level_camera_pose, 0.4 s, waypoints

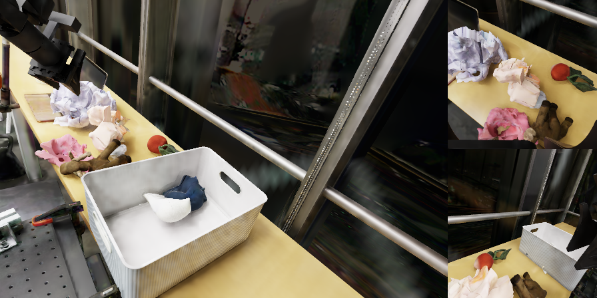R -378 274 641, 16 65 74, 98 0 -21, 59. Camera 560, 11 49 87, 97 -22 0
R405568410516565574598500479059

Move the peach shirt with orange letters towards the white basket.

R404585422534559573591500458059
